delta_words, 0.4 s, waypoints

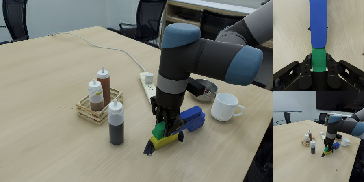R 100 394 364, 0 100 0, 52 -1 -86, 29. Camera 473, 2 58 82, 100 -4 0

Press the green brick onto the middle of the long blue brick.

R left 1 up 58 away 1 tipaway 0 close 29
